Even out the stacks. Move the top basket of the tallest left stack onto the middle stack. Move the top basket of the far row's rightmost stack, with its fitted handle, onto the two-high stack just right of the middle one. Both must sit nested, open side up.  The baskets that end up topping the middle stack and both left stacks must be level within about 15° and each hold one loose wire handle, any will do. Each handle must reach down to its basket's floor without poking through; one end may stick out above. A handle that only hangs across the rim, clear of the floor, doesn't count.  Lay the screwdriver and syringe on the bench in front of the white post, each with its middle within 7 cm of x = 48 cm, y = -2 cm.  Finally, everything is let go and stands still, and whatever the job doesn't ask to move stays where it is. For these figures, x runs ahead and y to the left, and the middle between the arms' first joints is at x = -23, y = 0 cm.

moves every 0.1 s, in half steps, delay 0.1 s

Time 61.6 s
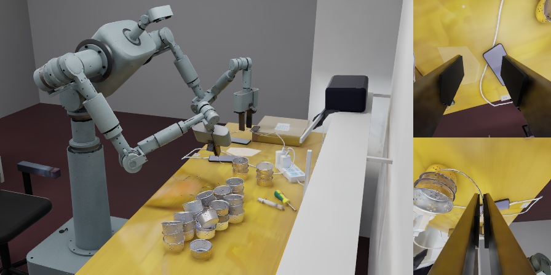C520 R517692724523579557413490548003e428664643 L547683774500600499435499424050e504658827

R620448502558564519500e489500557
R570472493537538514500e494500534
R524494495514514508500e499500513
R504498500
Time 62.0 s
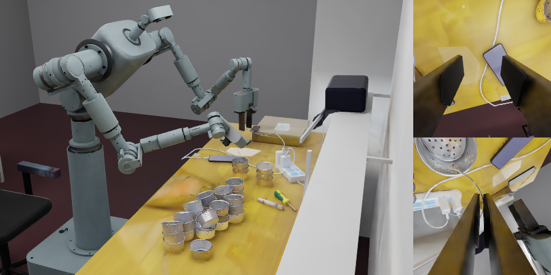C520 R539682726541559570441459569003e426664653 L547683774500600499435499424050e504658827

hold
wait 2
R500512500
R500524500
R498530501
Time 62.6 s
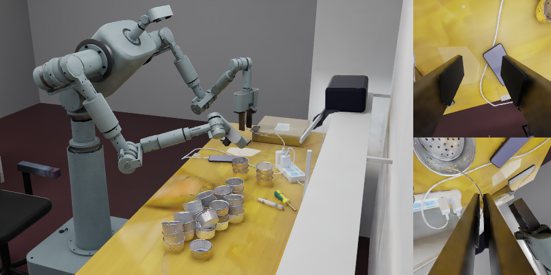C520 R539683726541559570441459569003e426664653 L547683774500600499435499424050e504658827

R498530501
R498530501
R498528501
R498528501
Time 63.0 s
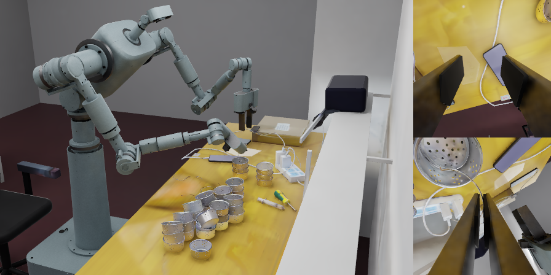C520 R539690726541559570441459569003e424665654 L547683774500600499435499424050e504658827

R498530501
R498520501
R498516501
R499520498
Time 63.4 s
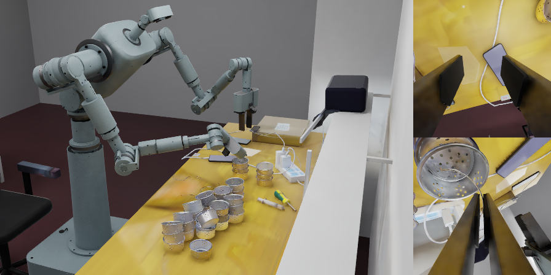C520 R539694727540559570441458569003e423666653 L547683774500600499435499424050e504658827

R497514499500500500514e497504486
R498506501500500500508e500502487
hold
hold
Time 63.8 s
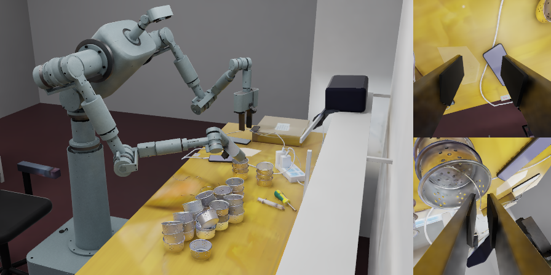C520 R538697727540559570441458569011e422666652 L547683774500600499435499424050e504658827

hold
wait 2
R497492491500500500505
R491486482500500500505
R489482481
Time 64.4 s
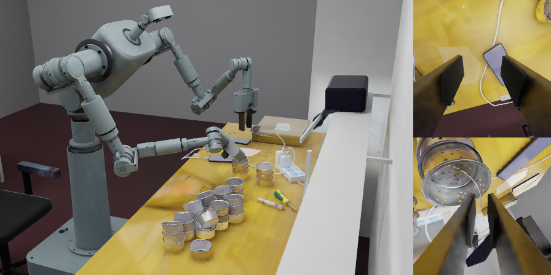C520 R537695725540559570441459569016e422667651 L547683774500600499435499424050e504658827

R489484481
R490484480
R490484478
R488482479
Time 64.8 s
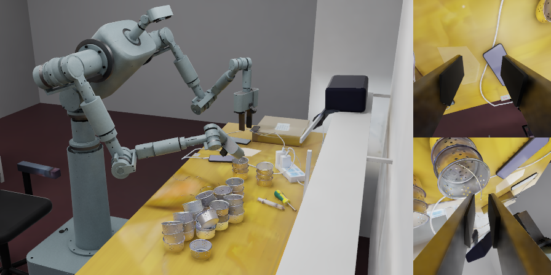C520 R535691721541559570441459569016e421668648 L547683774500600499435499424050e504658827

R489484481
R494492489
R499498496e495502510
Re496500512
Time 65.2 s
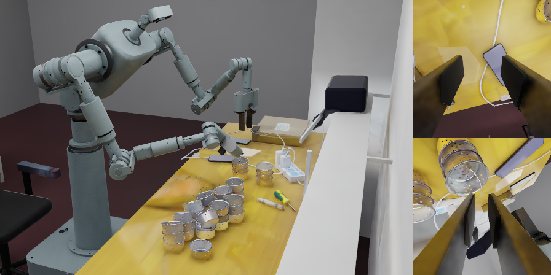C520 R534689718541559570441459569016e420668647 L547683774500600499435499424050e504658827

hold
hold
hold
R493500505494494496500e502500495
R472504510481476488500e512496476
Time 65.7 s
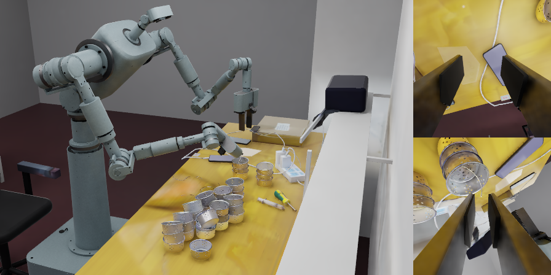C520 R533689718540559570440459569016e420668647 L547683774500600499435499424050e504658827

R445512514464454479500e527488452
R423524501449436472500e539480428
R406546475438420472500e548470410
R396564438430412473500e550460400
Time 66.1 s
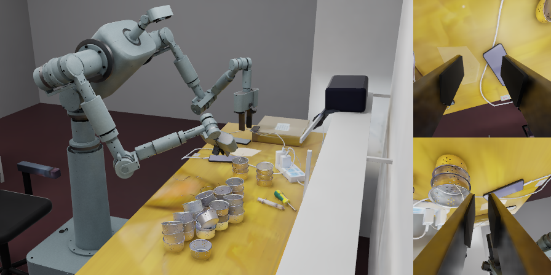C520 R516695719522577560409494540016e426664634 L547683774500600499435499424050e504658827

R397574395428412478500e548452393
R405576360429416486500e544444394
R421564339433424493500e537442403
R437546342442436500500e530444419
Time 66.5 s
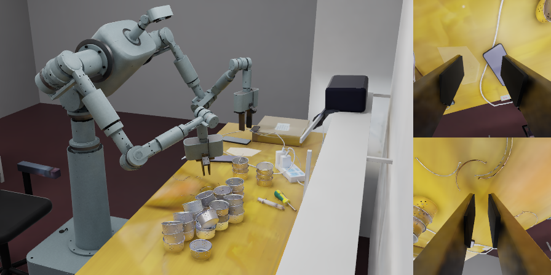C520 R496711692504598521404509475016e435655614 L547683774500600499435499424050e504658827

R455530367455454504500e522454439
R476514417474474503500e512470464
R493504469492492501500e503488484
R500500494
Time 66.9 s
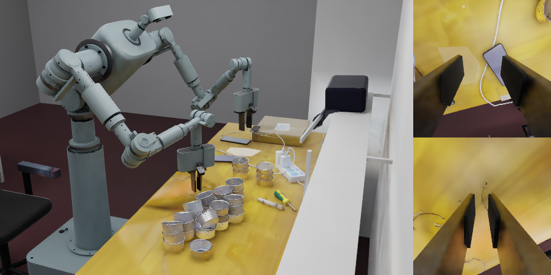C520 R489715673499600500411499453016e438648604 L547683774500600499435499424050e504658827

hold
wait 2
R500512500
R498524501
R498526501
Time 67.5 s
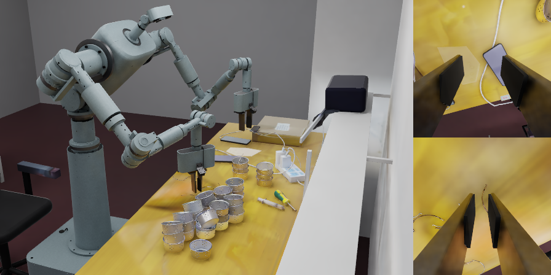C520 R490716673500600500411500454016e438648604 L547683774500600499435499424050e504658827

R498524501
R498522501
R498518501
R498512501
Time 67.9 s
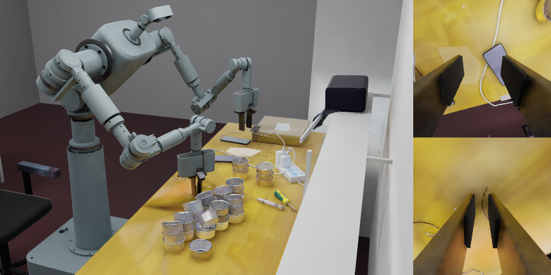C520 R490721673500600500411500454016e437649604 L547683774500600499435499424050e504658827

R500506500
R500504500
R500506500
R498506501
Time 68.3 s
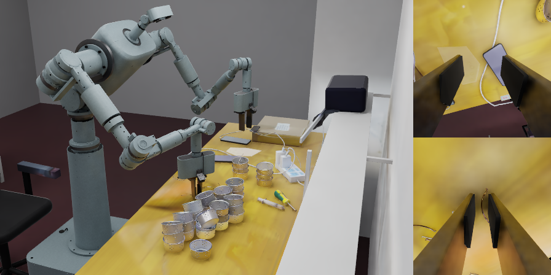C520 R490722673500600500411500454016e436650604 L547683774500600499435499424050e504658827

hold
R500502500499500498494
R500502500500500500494
R500500500500500500493
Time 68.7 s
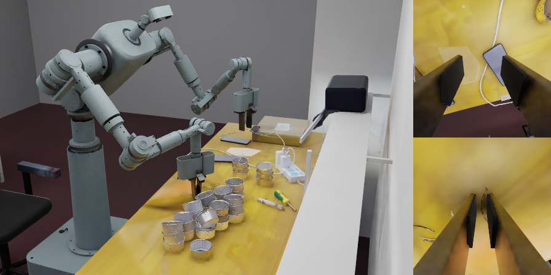C520 R489722673500600500412500453011e436650604 L547683774500600499435499424050e504658827

R500500500500500500493
R500500500500500500495
hold
hold
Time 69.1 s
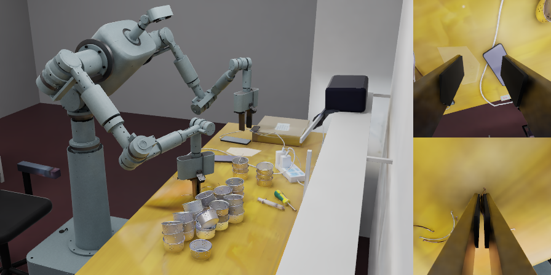C520 R489722673500600500412500453004e436650604 L547683774500600499435499424050e504658827

hold
R500490500500500500504
R500478500
R502472499
R502470499
R503470501
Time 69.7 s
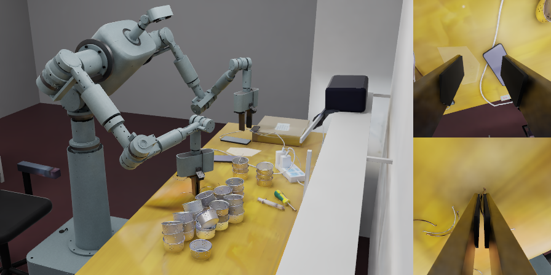C520 R489719673499600500412500453004e437649604 L547683774500600499435499424050e504658827

R503484501
R500496500
hold
hold
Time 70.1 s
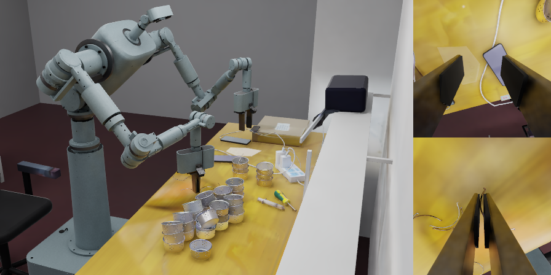C520 R489716673500600500412500453004e440645604 L547683774500600499435499424050e504658827

hold
R548472491492496484500e520482501
R647398471474486448500e556440503
R711326465463478424500e581406504
R668336481472482436500e563416504
R569420496487492471500e528462500
